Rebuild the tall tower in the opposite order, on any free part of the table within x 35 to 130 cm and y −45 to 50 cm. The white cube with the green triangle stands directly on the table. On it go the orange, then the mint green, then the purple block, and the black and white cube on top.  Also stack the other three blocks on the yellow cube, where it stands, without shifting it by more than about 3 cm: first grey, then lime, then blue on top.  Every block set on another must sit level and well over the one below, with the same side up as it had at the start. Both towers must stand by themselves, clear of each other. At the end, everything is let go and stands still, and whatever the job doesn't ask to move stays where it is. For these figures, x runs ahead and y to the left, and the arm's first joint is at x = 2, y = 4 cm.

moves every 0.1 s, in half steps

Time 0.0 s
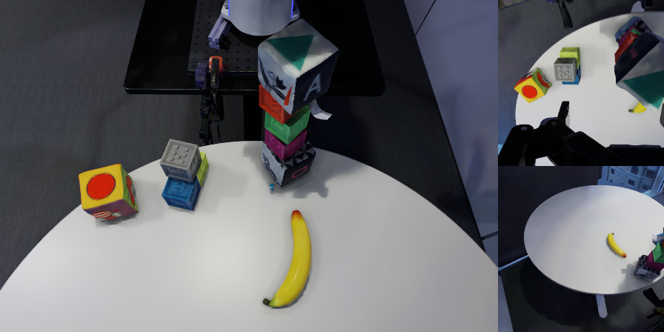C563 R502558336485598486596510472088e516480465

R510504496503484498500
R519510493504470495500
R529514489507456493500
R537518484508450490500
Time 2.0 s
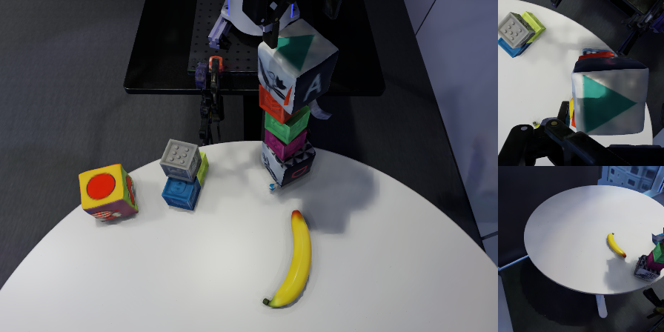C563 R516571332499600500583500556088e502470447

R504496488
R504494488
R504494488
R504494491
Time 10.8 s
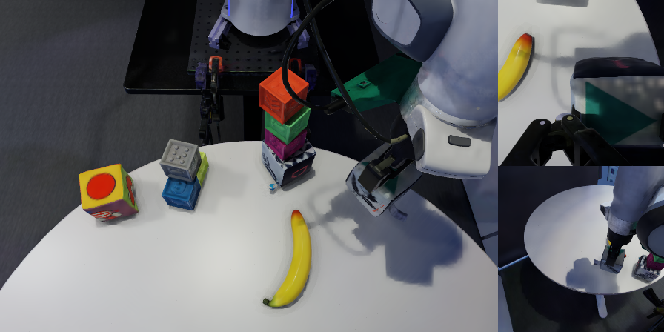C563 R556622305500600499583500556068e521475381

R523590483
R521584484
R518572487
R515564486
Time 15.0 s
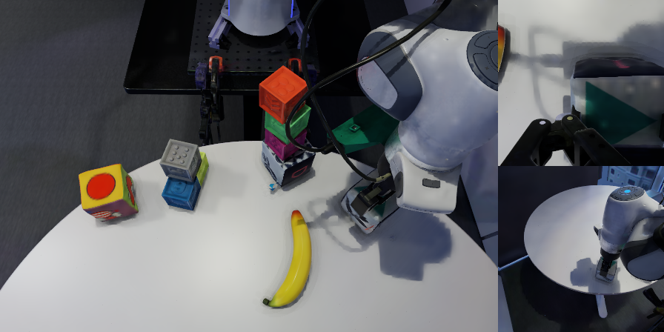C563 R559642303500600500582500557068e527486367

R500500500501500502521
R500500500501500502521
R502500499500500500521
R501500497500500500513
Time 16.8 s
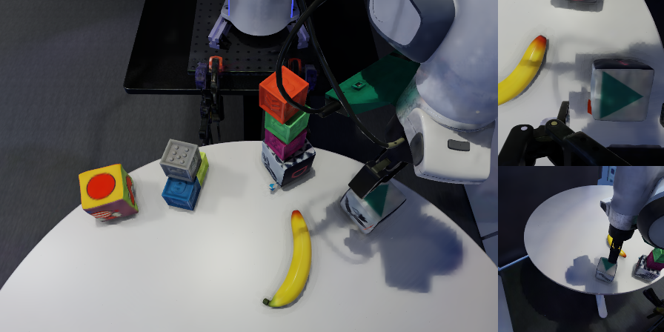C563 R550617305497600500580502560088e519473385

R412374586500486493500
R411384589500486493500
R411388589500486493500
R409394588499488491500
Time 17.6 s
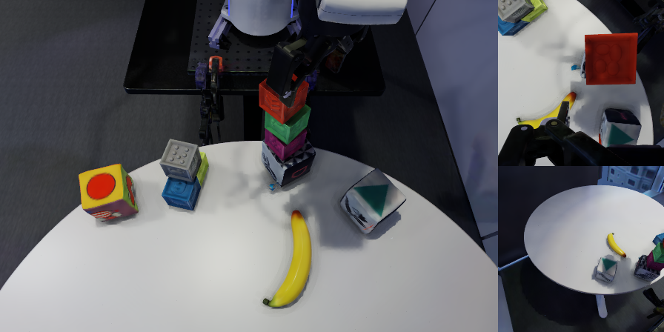C563 R520588326496600501574502567088e507465429

R469482541496490490500
R479488530497490492500
R488498519497492492500
R493506511497492492500
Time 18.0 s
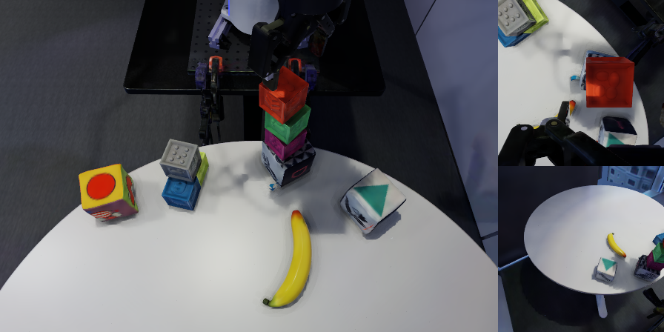C563 R515587330497600501573501568088e506466436

R495512508497492495500
R498516504497492495500
R497516499494494494500
R497516495494494494500
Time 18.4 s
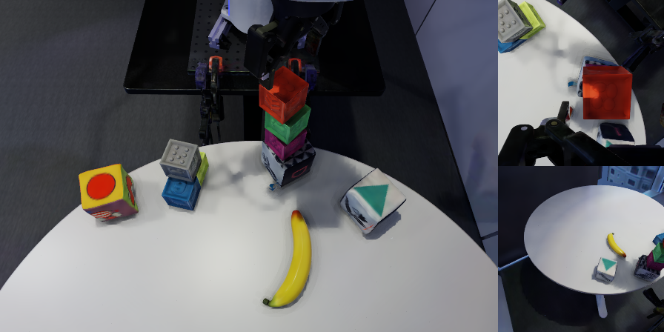C563 R514589333498600503573500568088e506466436

R496516493494492494500
R497512492494492494500
R500508488492492495500
R501506487492494495500
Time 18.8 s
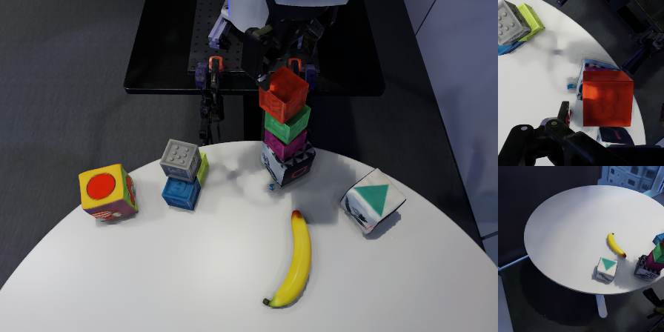C563 R513590334498600503573499569088e506466436

R503504486492494495500
R503502486492494495500
R503502486492494495500
R503502489495496496500
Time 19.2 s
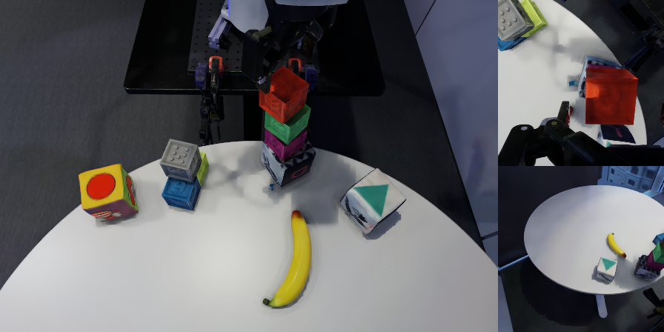C563 R513591332499600501571501570088e506466436

R503500493
R505500497
R506500499
R506500499
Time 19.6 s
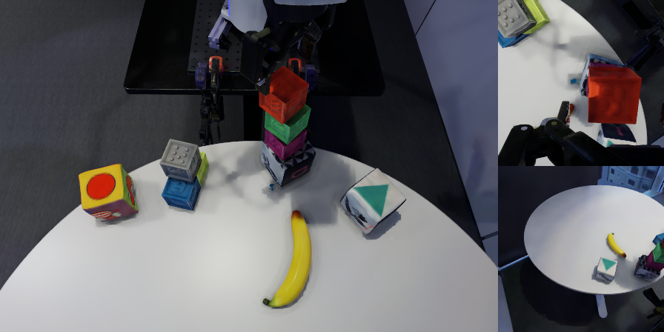C563 R513591332499600500571501571088e505466436

R506500501
R506500501
R506500501
R504500500
hold
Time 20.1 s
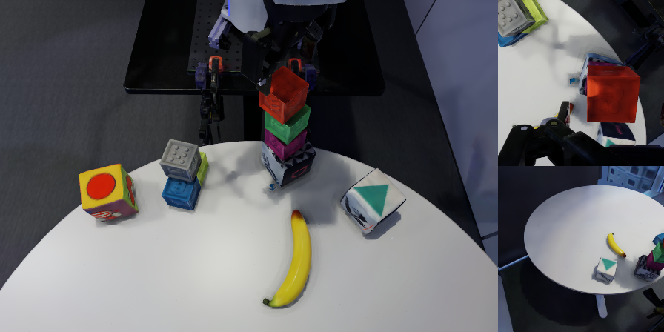C563 R513591332500600500571500570088e505466436

hold
hold
R503518501
R503534501
R501544502
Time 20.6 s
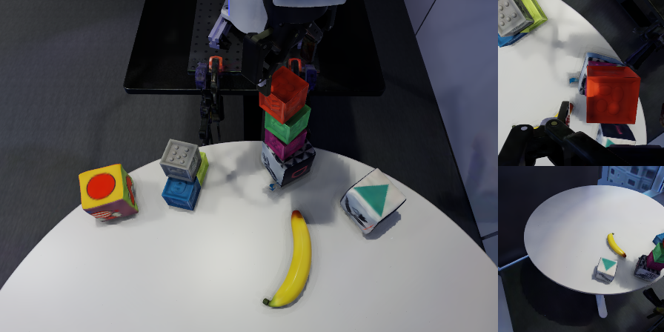C563 R513592332500600499571500570088e506466436

R502550499
R502546499
R502538496503502501500
R502532496
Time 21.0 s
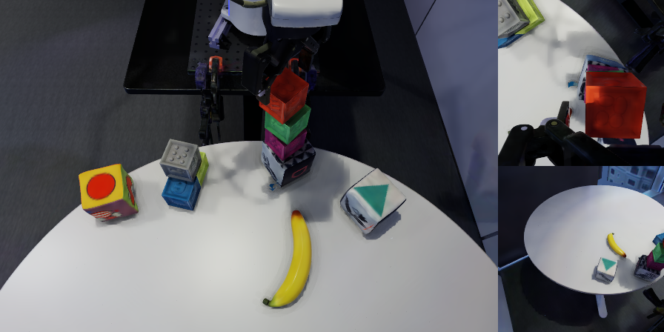C563 R513597333500600499571500570088e506465432

R502528496
R502528496
R501528497
R501524497
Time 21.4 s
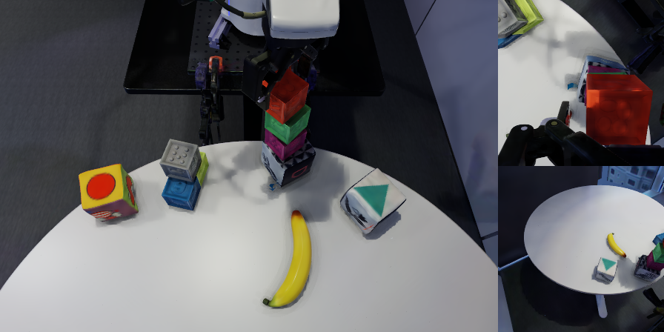C563 R513600332500600500571500570088e506465429

R501518497
R501512497
R501508497
R501508497
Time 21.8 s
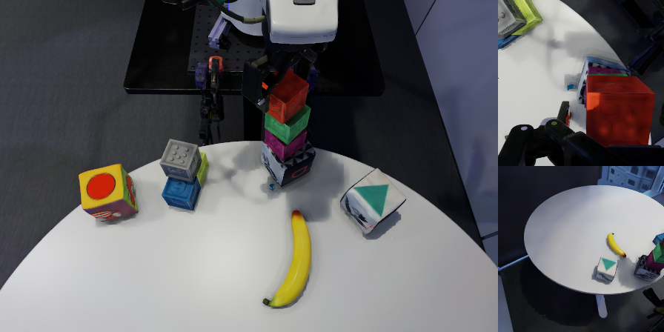C563 R513601332500600500571500570088e506465427

R501506497
R502506499
R502504499
hold
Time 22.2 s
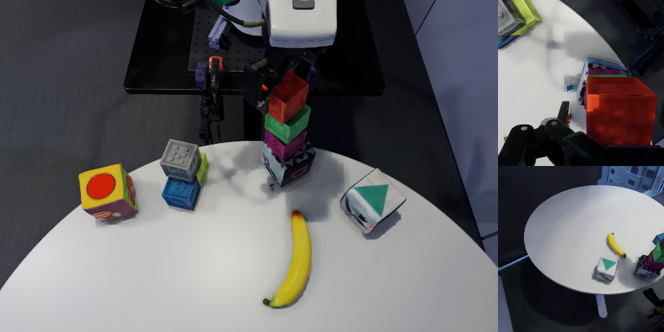C563 R513602332500600500571500570088e506465426

hold
R502498496
R502496496
R502496496
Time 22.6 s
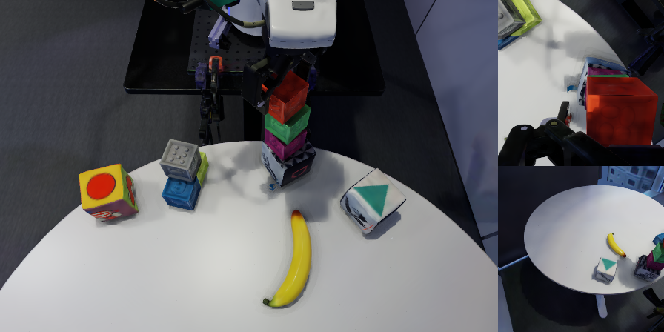C563 R513602332500600500572500570088e506465426

R502498499
R502498499
hold
hold
R503500501500500500460
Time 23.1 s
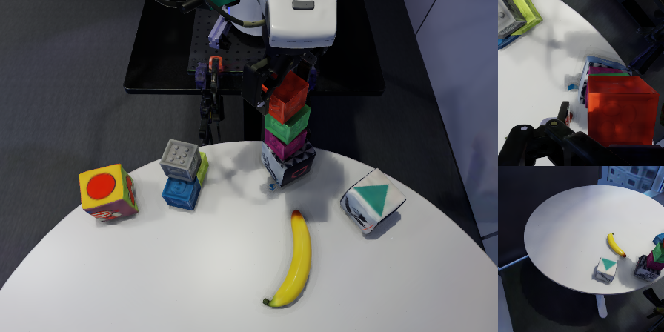C563 R513602332500600500572500569087e506465426

R501500502500500500460
R501500502500500500460
R501500502500500500460
R501500502500500500460
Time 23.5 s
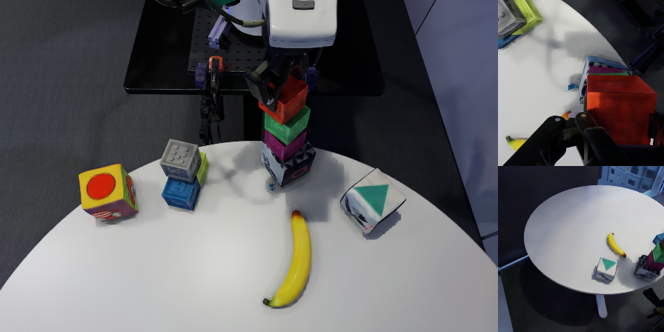C563 R513602332500600500572500569048e506465426

R502500503500500500460
R501500502500500500460
R499500503500500500460
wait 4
R501466502
R503432501
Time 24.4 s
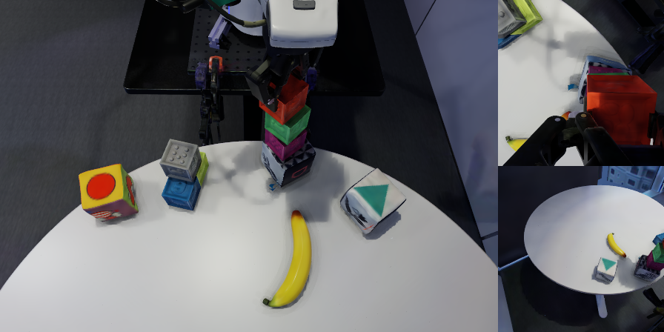C563 R514602332500600500572500569048e506465426

R528430485500502500490
R554434466498504501490
R576452455497506499490
R560472467
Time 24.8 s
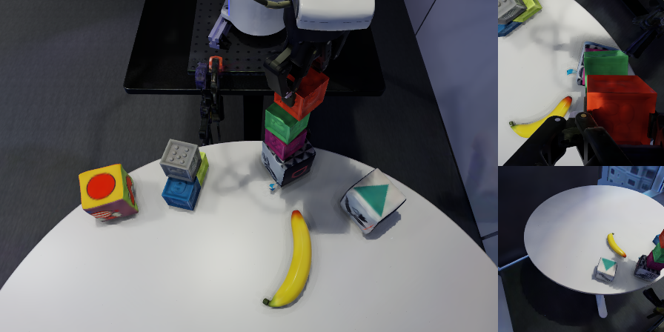C563 R521594328500600499573501568048e507465428

R559494463502504499490
R558510457504506500490
R570522446504508500490
R558522449504506500490
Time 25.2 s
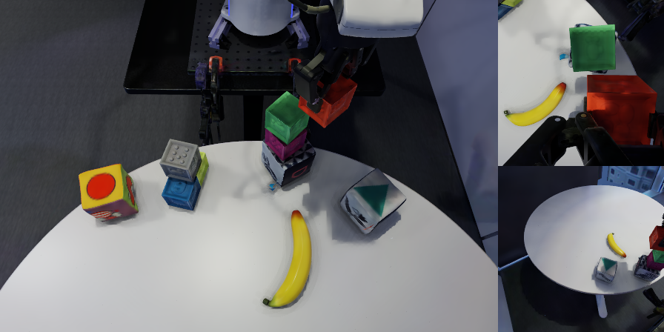C563 R530594324500600499575501566048e509465423

R562530445502506499490
R563536442502506499490
R571538437501508497490
R556532446
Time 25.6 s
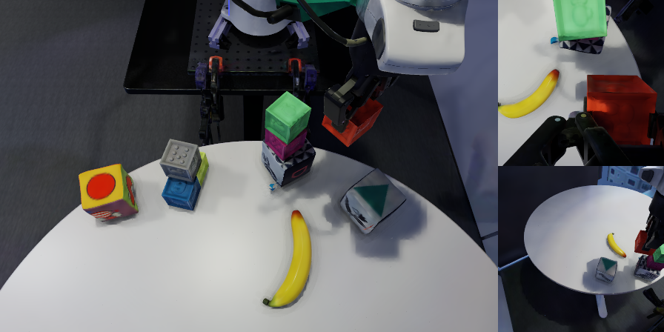C563 R539598318500600500577500564048e512465412

R558538445499506498490
R558544442500506500490
R563550439500506500490
R550540448
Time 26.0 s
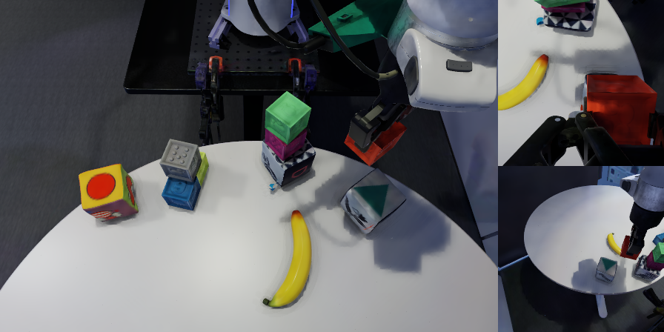C563 R548603313501600501579499561048e515466402

R545552448498504501490
R540560447497504502490
R541568446498504504490
R530556453
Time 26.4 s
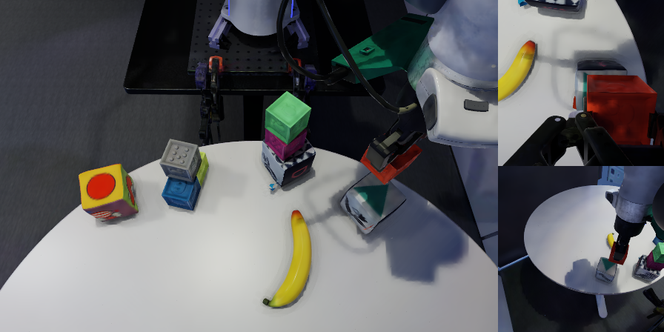C563 R556611309502600501581498558048e518470391

R523560457498502504490
R513558461
R507556465
R501544471
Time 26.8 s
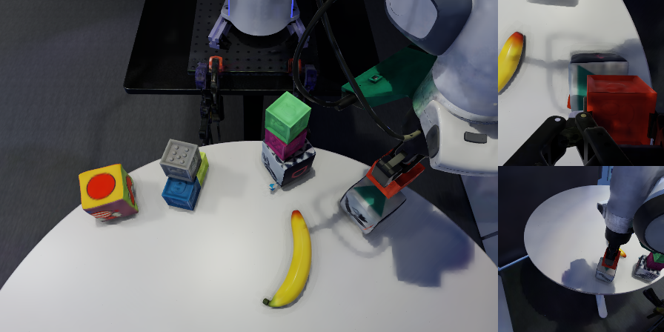C563 R559619306502600502582497557048e520474383

R496538474
R492532476496498505490
R490528476496498505490
R488524477495498503490
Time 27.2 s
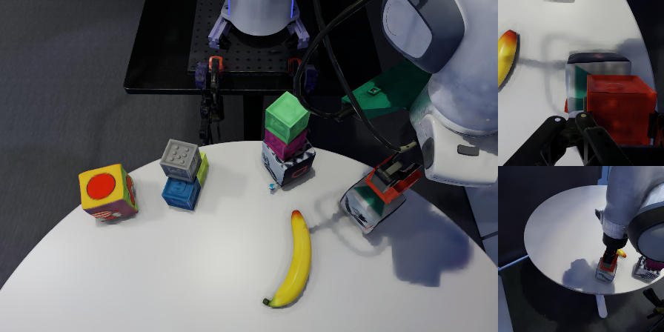C563 R560623306502600502583497556048e522476379

R488524477495498503490
R486524478495498503490
R484522479496498505490
R484520479496498505490
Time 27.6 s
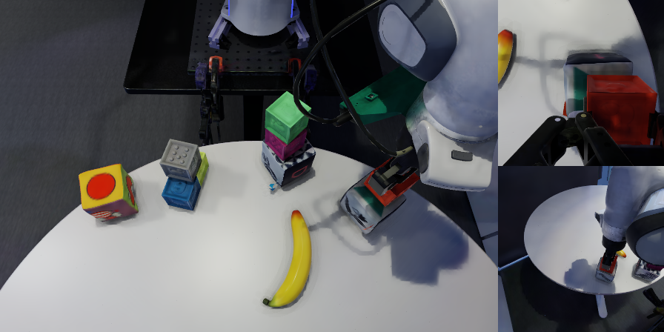C563 R561626306502600502583497556048e522477377

R483518477494496506490
R486514478494496506490
R484510479493496504490
R487508480495496503490
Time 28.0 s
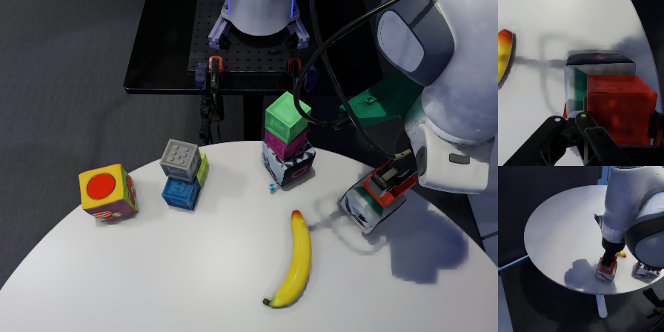C563 R561627306502600502583497556048e522478376

R484506479495498503490
R483506480496498505490
R483506480496498505490
R487506482
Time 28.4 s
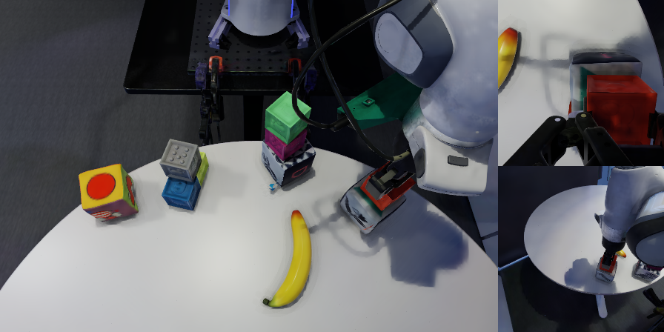C563 R559628304501600501583499556048e522478375

R493504488
R499502494
hold
hold
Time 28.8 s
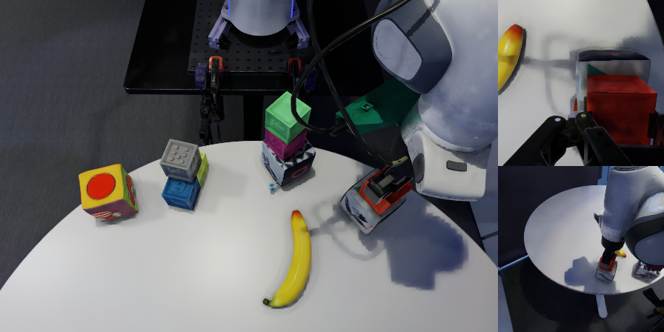C563 R559628303500600500582500557048e523479375

hold
hold
hold
hold
R499498503500500500540
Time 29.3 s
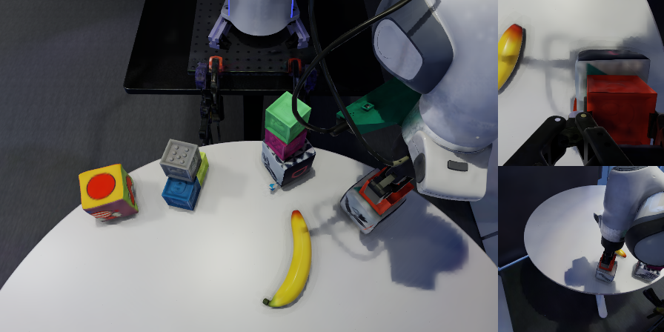C563 R559628303500600500582500557048e523479375

R499498503500500500540
R499498503500500500540
R499498503500500500531
R499498503500500500518
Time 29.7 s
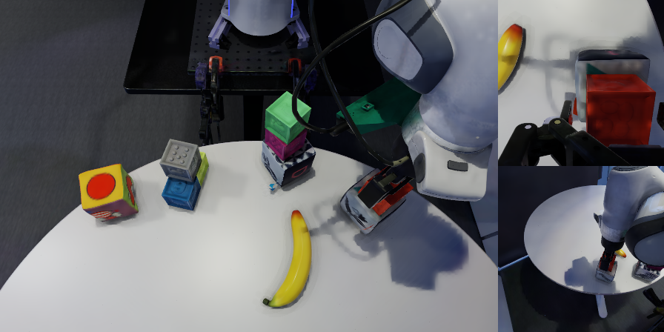C563 R559628303500600500582500557086e523479375

hold
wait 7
R499462503
R499424503
R468396525500494500500
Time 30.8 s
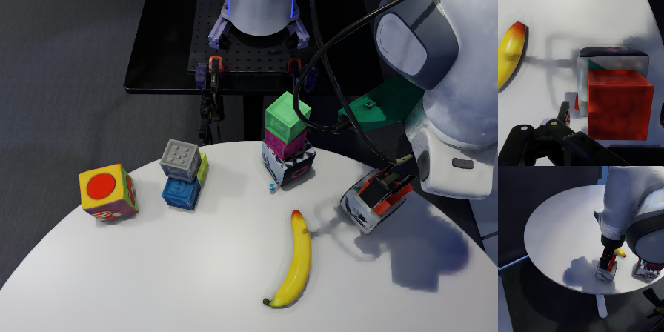C563 R559625302499600499582501557088e522477377

R436378549502490499500
R417396566503486498500
R407418577505486497500
R411440580504486495500
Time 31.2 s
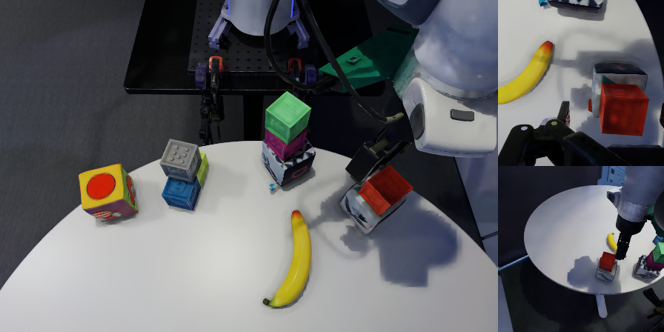C563 R548611307498600498579503561088e517469392

R435462566504490495500
R439470562504490495500
R437472561504488495500
R428470562504488495500
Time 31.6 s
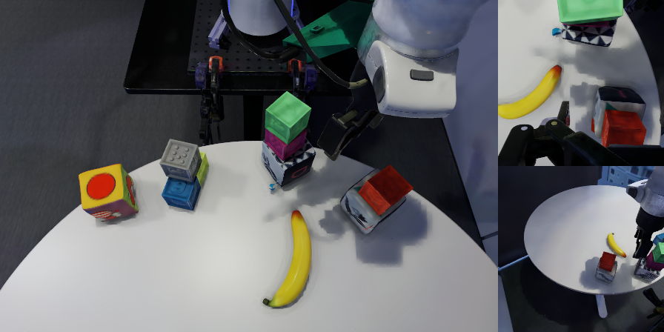C563 R538607315497600499576503565088e513466403

R438470551503490493500
R436470552503490493500
R440474552503490493500
R442476551503490493500
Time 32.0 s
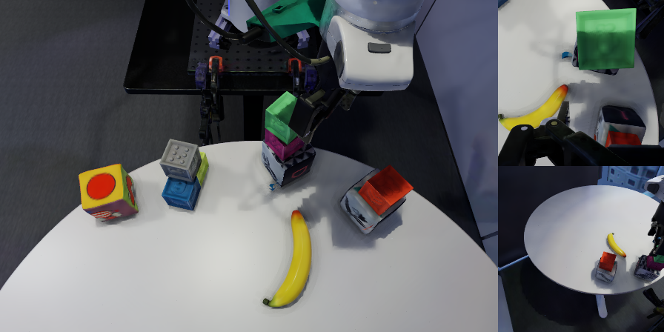C563 R528605322497600499573503568088e511465411

R449478546502492492500
R461480539500492493500
R469486534500494493500
R477490527501494494500
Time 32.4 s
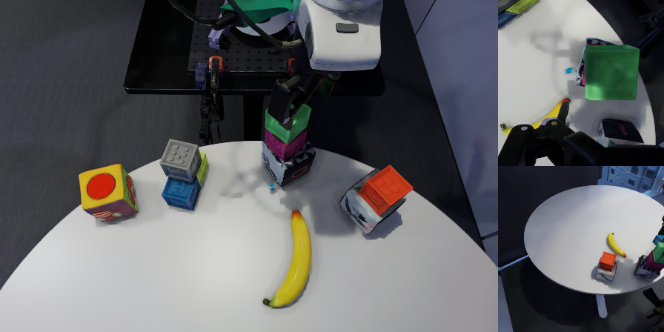C563 R521604327497600499571502570088e509464417

R481494522501496494500
R482494516501496494500
R481494514500496493500
R480494513500494493500
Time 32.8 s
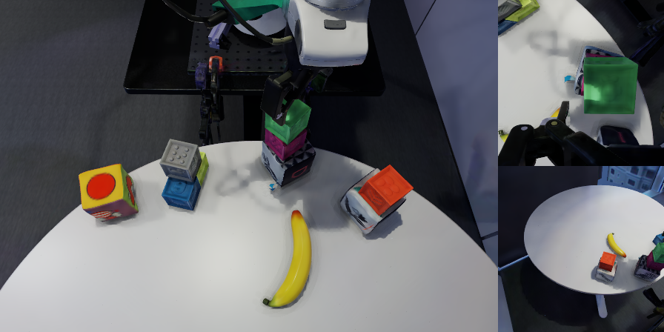C563 R519605329497600501570501571088e509464419

R480494513499496494500
R486492508499496494500
R492490505499496494500
R496490500497496495500
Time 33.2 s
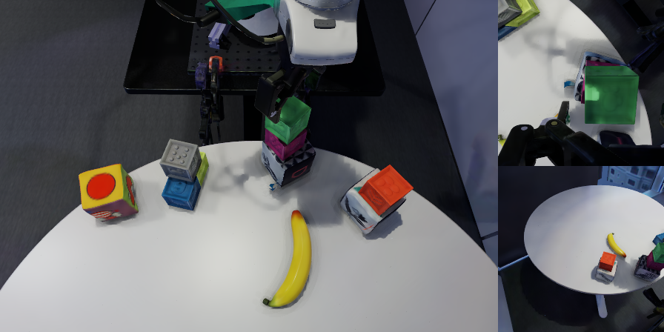C563 R517605330498600501570501572088e508464420

R497488499497496495500
R497488499497498495500
R497488499497498495500
R497490499497498495500
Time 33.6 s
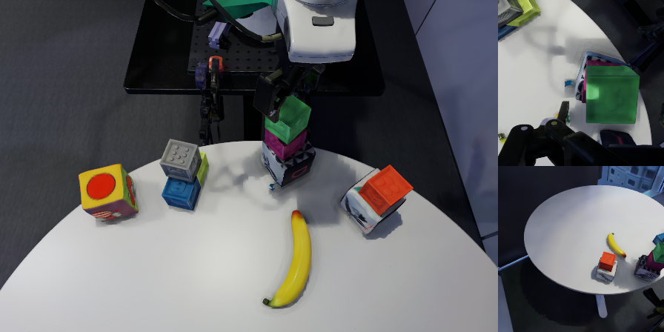C563 R517605330499600500570501572088e508464421

R500492500
hold
hold
R503502501
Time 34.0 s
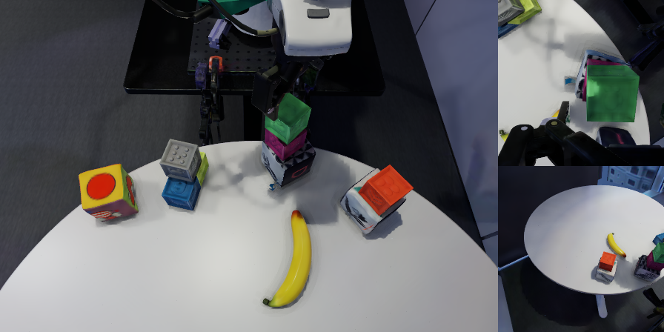C563 R516603330500600499569500572088e508464423

R504504500
R503504498
R503502498
hold
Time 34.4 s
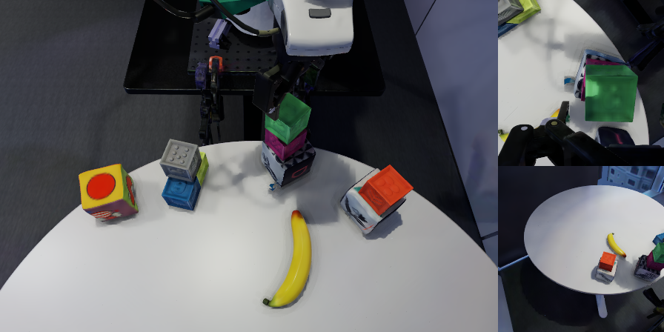C563 R517604331500600499569500573088e508464423

hold
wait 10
R499522498
R499536498
R498548501
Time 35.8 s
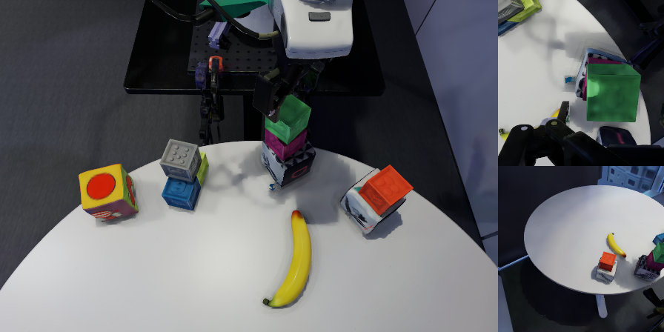C563 R517605330500600499569501572088e508464421

R499550503
R499546506
R499536503
R499530503
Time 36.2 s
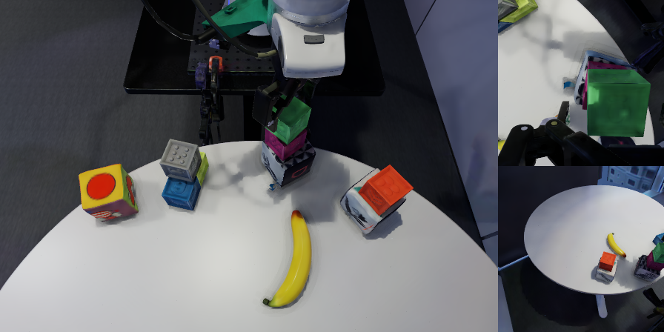C563 R517611330500600499569500572088e509464414

R499524503
R499524503
R498524504
R499518506
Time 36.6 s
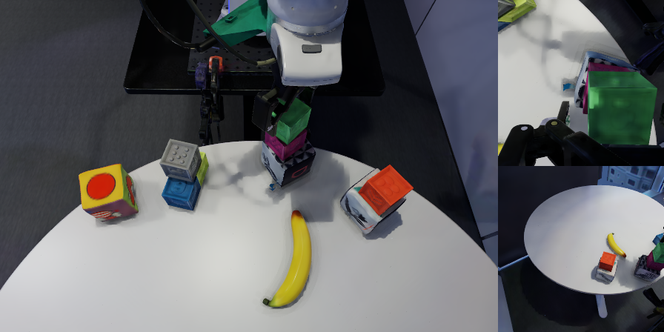C563 R517614330500600499569500572088e509465410

R499514506
R499508506
R500504504
R500502504
R500502504
R499502503
R499502503
R499502503
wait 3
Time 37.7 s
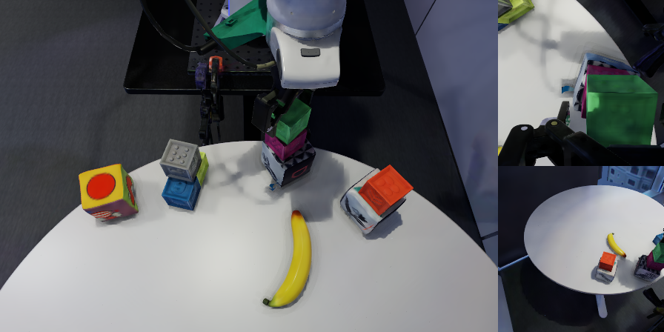C563 R517615330500600500569500572088e509465409

hold
hold
R500500500500500500460
R500500500500500500460
R500500500500500500460
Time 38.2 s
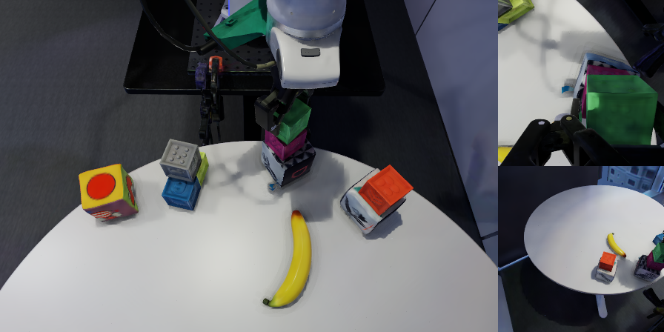C563 R517615330500600500569500572061e509465409

R500500500500500500460
R500500500500500500460
R498500501500500500460
R498500501500500500460
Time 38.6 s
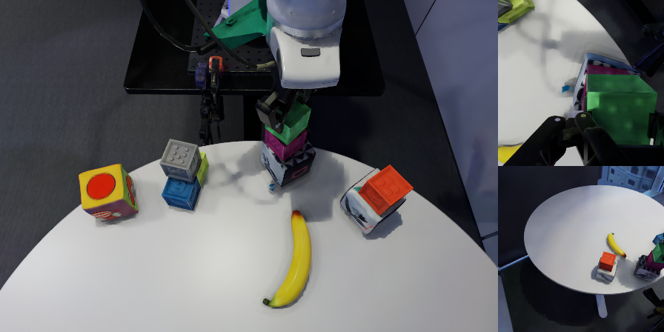C563 R517615330500600499569500572048e509465409

R498500501500500500460
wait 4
R502470499
R505438497
R531434481502502499490
R554432466500506500490
